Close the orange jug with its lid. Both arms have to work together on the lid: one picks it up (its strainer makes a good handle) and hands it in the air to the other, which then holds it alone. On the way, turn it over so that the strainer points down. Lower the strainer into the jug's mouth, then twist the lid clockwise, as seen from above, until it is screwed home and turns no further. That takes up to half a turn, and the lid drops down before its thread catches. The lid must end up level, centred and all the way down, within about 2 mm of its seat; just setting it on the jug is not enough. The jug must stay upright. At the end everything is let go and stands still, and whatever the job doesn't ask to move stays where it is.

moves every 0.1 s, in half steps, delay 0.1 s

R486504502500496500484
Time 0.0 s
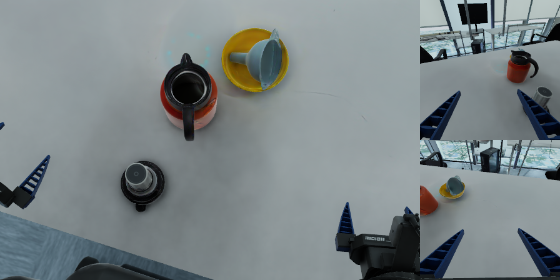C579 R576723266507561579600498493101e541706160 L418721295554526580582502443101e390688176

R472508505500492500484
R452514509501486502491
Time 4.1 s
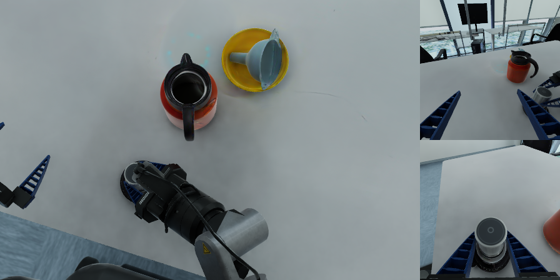C579 R462755285431556546559505581047e535717192 L418721295554526580582502443101e390688177

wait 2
R500484500503502501490 L509496508498504501500
R500468500 L517492515495506504500
R501444502509504508490 L531482524494512506500
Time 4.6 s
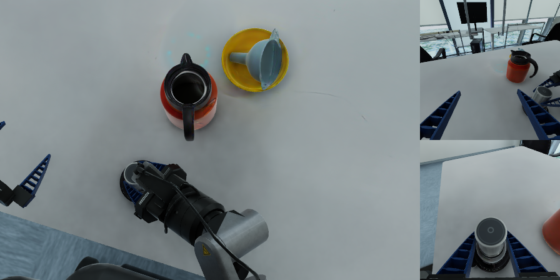C579 R462752284432556547559505580047e535717191 L419720297555528578582501442101e386687179

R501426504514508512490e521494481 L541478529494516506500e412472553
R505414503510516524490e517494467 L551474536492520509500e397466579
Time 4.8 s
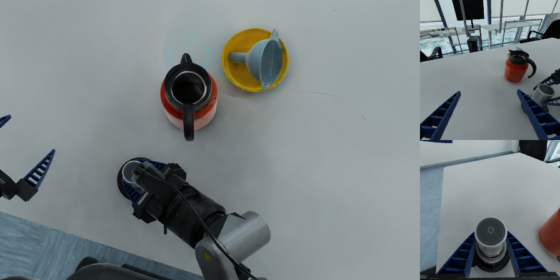C579 R462744285431550552562504579045e536716189 L422718300558531575579501438101e378684184

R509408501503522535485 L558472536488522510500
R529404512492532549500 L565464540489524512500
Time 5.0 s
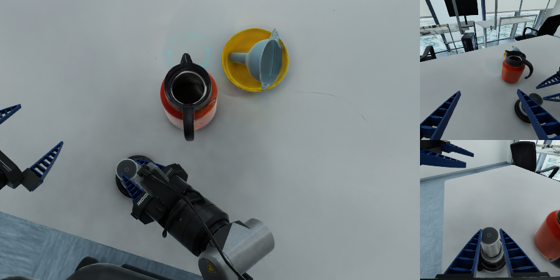C579 R463734286429541558566511574030e536716185 L428716304563537569574499433101e367681194

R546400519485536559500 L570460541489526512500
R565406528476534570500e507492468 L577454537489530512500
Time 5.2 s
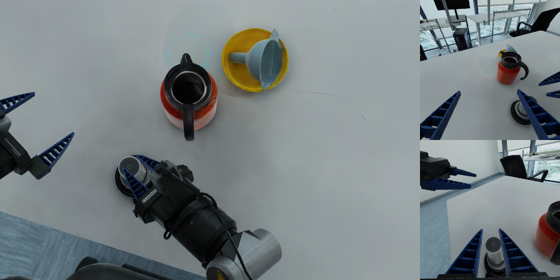C579 R467724287429528565571530564030e535716181 L435712308567543561568498427101e359678208

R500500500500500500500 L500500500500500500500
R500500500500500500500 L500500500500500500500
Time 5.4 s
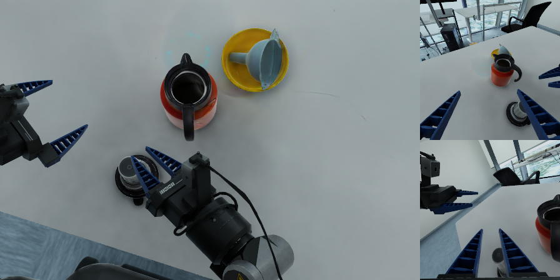C579 R470722289431526567572535560030e535715179 L438709310569543559565500424101e357677214

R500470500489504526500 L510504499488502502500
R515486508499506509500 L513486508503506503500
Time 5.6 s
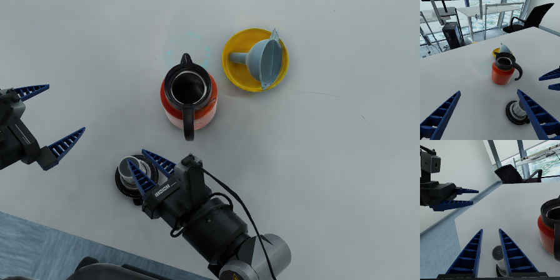C579 R470718289429521567568545558030e536715179 L439710309569546556564497423101e357677214

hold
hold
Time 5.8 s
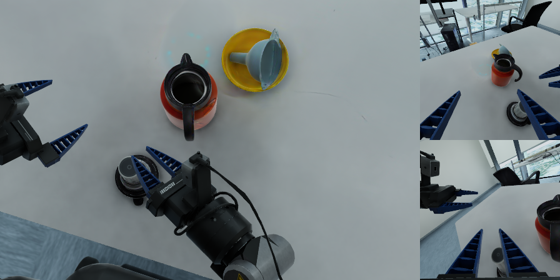C579 R470718289429521568568545558030e536715179 L439710309569546556564497423101e356677215

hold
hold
